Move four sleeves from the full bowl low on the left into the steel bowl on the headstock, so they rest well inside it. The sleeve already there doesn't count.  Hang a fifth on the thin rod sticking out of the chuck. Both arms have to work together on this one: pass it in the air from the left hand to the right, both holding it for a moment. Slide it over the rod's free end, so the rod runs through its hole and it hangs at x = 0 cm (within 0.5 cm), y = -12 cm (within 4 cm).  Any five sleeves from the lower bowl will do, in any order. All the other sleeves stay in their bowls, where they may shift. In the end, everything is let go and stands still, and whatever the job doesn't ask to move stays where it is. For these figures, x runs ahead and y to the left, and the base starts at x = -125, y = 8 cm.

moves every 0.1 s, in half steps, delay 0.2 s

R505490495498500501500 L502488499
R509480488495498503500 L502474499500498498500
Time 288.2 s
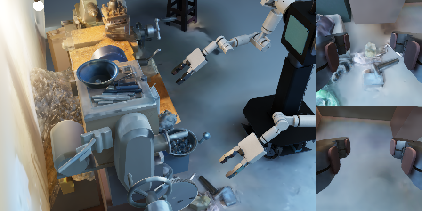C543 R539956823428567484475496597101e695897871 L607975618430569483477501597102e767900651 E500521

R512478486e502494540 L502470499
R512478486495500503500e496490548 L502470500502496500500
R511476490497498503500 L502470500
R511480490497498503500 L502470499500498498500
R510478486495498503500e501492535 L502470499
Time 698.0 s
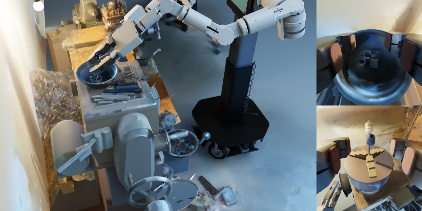C543 R437819730432540438545589509101e546799869 L425771610423560481476500597077e582746635 E500535

hold
hold
hold
hold
hold
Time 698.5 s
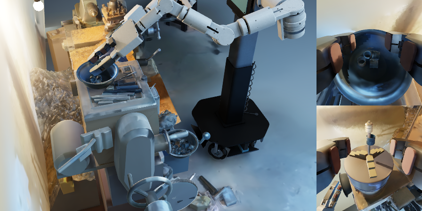C543 R437819730432540438545589509101e546799869 L425771610423560481476500597078e582746635 E500535

hold
hold
hold
hold
hold
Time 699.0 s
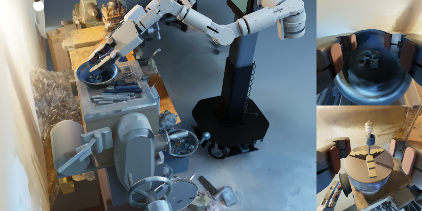C543 R437819730432540438545589509101e546799869 L425771610423560481476500597077e582746635 E500535

hold
hold
hold
hold
hold
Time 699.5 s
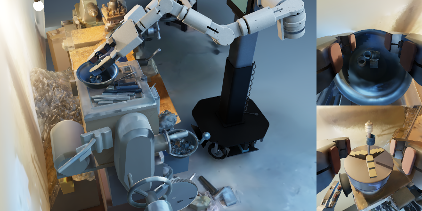C543 R437819730432540438545589509101e546799869 L425771610423560481476500597077e582746635 E500535

hold
hold
hold
hold
hold
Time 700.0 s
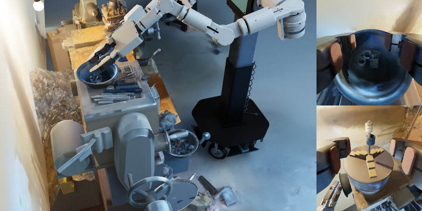C543 R437819730432540438545589509101e546799869 L425771610423560481476500597078e582746635 E500535

hold
hold
hold
hold
hold
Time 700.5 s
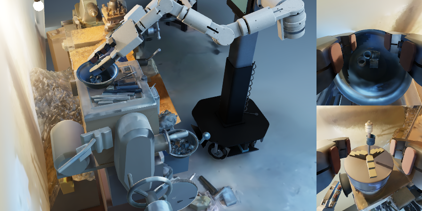C543 R437819730432540438545589509101e546799869 L425771610423560481476500597077e582746635 E500535

hold
hold
hold
hold
hold
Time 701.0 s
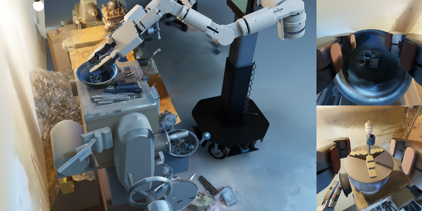C543 R437819730432540438545589509101e546799869 L425771610423560481476500597077e582746635 E500535

hold
hold
hold
hold
hold
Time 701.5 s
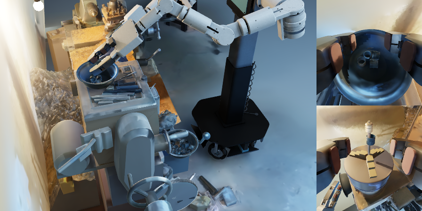C543 R437819730432540438545589509101e546799869 L425771610423560481476500597078e582746635 E500535

hold
hold
hold
hold
hold
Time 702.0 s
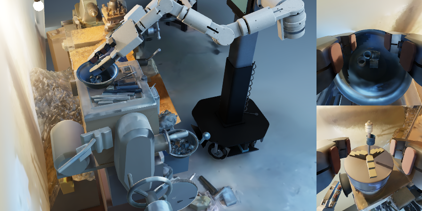C543 R437819730432540438545589509101e546799869 L425771610423560481476500597076e582746635 E500535

hold
hold
hold
hold
hold
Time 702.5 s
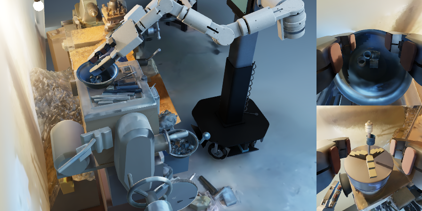C543 R437819730432540438545589509101e546799869 L425771610423560481476500597076e582746635 E500535

hold
hold
hold
hold
hold
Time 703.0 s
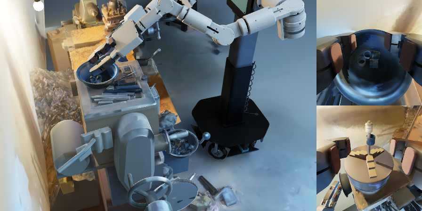C543 R437819730432540438545589509101e546799869 L425771610423560481476500597079e582746635 E500535

hold
hold
hold
hold
hold
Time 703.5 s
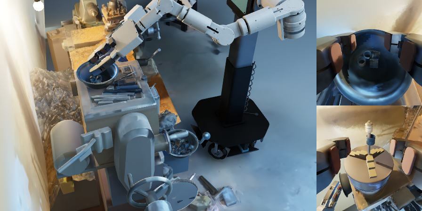C543 R437819730432540438545589509101e546799869 L425771610423560481476500597076e582746635 E500535

hold
hold
hold
hold
hold
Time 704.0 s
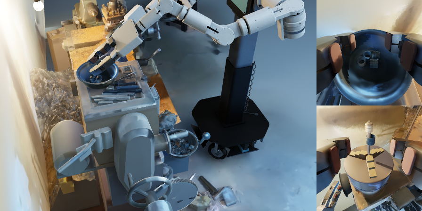C543 R437819730432540438545589509101e546799869 L425771610423560481476500597076e582746635 E500535

hold
hold
hold
hold
hold
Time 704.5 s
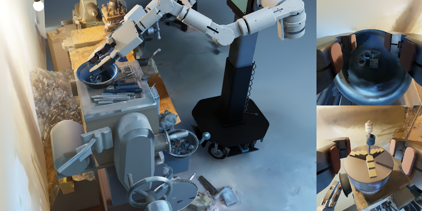C543 R437819730432540438545589509101e546799869 L425771610423560481476500597077e582746635 E500535

hold
hold
hold
hold
hold
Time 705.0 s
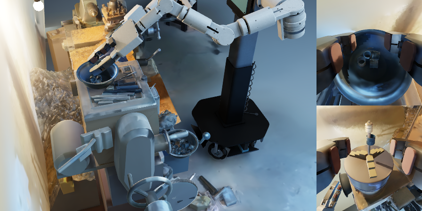C543 R437819730432540438545589509101e546799869 L425771610423560481476500597076e582746635 E500535

hold
hold
hold
hold
hold
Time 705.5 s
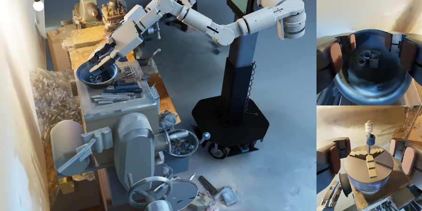C543 R437819730432540438545589509101e546799869 L425771610423560481476500597078e582746635 E500535

hold
hold
hold
hold
hold
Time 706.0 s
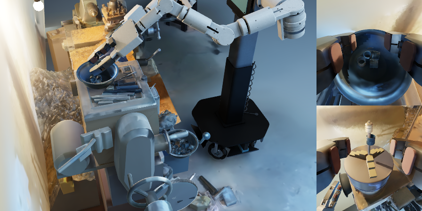C543 R437819730432540438545589509101e546799869 L425771610423560481476500597077e582746635 E500535

hold
hold
hold
hold
hold
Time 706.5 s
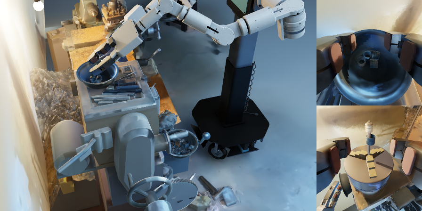C543 R437819730432540438545589509101e546799869 L425771610423560481476500597076e582746635 E500535

hold
hold
hold
hold
L503500503e499496502
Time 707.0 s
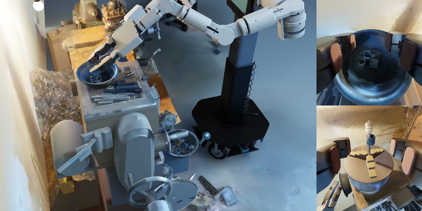C543 R437819730432540438545589509101e546799869 L425771610423560481476500597078e582746635 E500535

L517500511501500496500e499496502
Re498506499 L537498523503500490500e498494501
Re496514501 L554496535503500488500e498500501
R501506498 L571494542504502487500e499506502
L588494549505504483500e499504502
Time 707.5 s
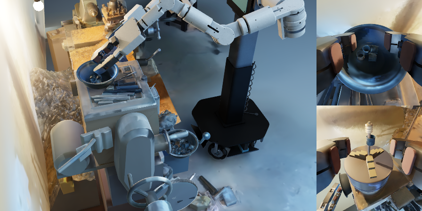C543 R437819730432541439545589509101e547799869 L431771613426564481476500597077e582745635 E500535

L604496550503502482500e500506500
L614496546501502482500e501510498
L623498543501504482500e500510500
L628500534499504481500e500510500
L627500527497506480500e500508500
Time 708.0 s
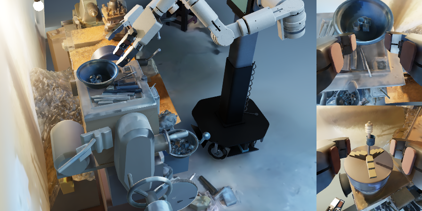C543 R437819730432540439545589509101e547800869 L459770625437576485478501598076e582747635 E500535

L622500517497504482500e500506500
L612500510496504486500e500510500
L593500504495504490500e501508498
L566502501496502493500e500506500
L540502499e500502500
